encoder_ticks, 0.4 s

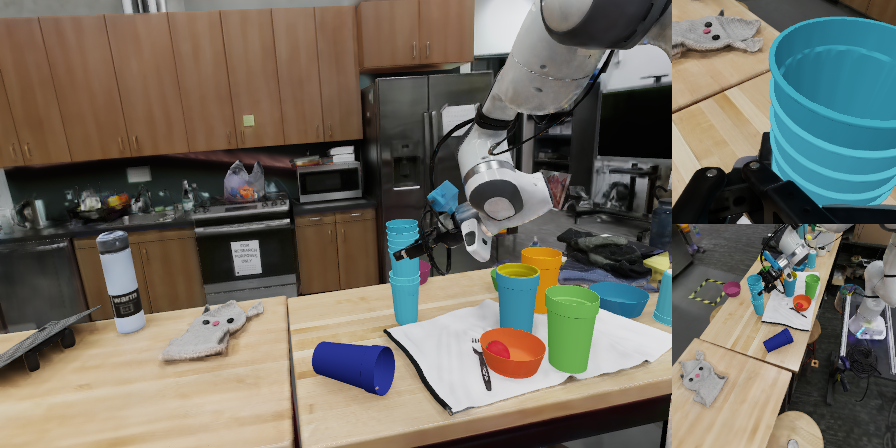R joints 29 7 -34 -133 104 133 44, 620 74 189, 63 63 -44, 72 -70 2, 75. Camera -207 435 493, 94 -23 -24, -26 -96 -9
2376,2124,1667,531,3237,3567,2546,75

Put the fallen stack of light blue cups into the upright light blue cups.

2363,2179,1671,545,3275,3526,2512,35
